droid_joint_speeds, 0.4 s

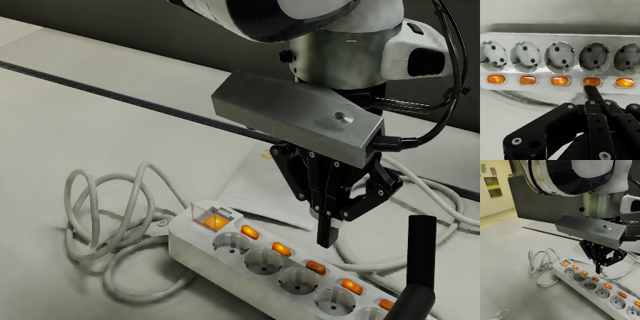R joints -14 31 -8 -117 8 147 -18, 552 -220 92, -1 0 -100, 17 99 0, 0. Camera 48 -401 503, 74 41 -53, 48 -88 0

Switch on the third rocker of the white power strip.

[-0.01, 0.07, 0.01, 0.02, 0.01, 0.05, 0.00, 1.00]
